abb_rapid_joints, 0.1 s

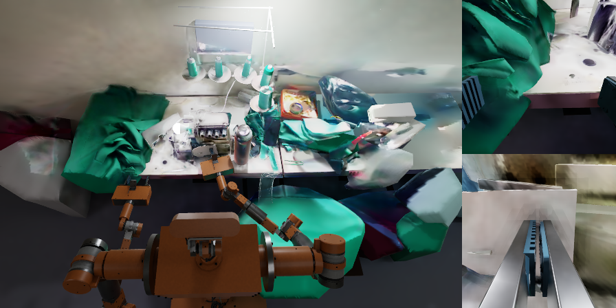R joints 127 -95 -141 -70 -39 39 65, 615 22 80, 95 26 -17, 26 -97 0, 3. L joints -64 -88 104 -129 22 39 -17, 458 389 78, 92 0 -39, -2 -100 -4, 88. Camera -120 -44 1336, 50 -3 -87, -2 -100 2
T_ROB_R: MoveAbsJ [126.9,-95.0,-141.3,-70.0,-38.5,38.9,64.7], vmax, fine, tool0;
T_ROB_R: g_MoveTo 2.5;
T_ROB_L: MoveAbsJ [-64.3,-87.6,103.8,-129.1,22.2,38.5,-16.8], vmax, fine, tool0;
T_ROB_L: g_MoveTo 88.0;

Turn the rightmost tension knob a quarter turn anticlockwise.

T_ROB_R: MoveAbsJ [125.7,-94.8,-141.3,-72.4,-38.2,40.5,63.4], vmax, fine, tool0;
